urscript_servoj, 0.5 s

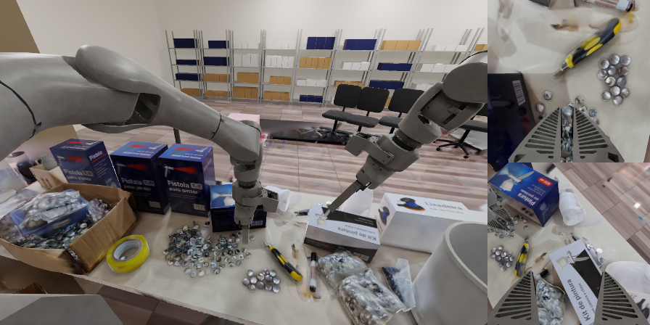R joints 3 -82 -80 -119 80 -76 14, 246 -292 223, 26 22 -94, 64 -77 0, 119. L joints -15 9 124 -86 -60 51 -36, 230 11 56, -1 0 -100, -100 10 1, 19. Base. Camera -229 25 635, 86 -1 -51, 0 -100 1
servoj([0.0581, -1.4384, -1.3996, -2.0746, 1.3972, -1.3285, 0.2475]) # right
rq_move(2) # right
servoj([-0.2548, 0.1621, 2.1559, -1.4978, -1.0498, 0.8905, -0.6275]) # left
rq_move(214) # left
set_base([0.000, 0.000, 0.0000])

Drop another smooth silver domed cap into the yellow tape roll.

servoj([-0.3131, 0.3651, 2.1608, -1.6702, -1.0470, 0.9248, -0.5935]) # left
rq_move(223) # left
set_base([0.000, 0.000, -0.0001])
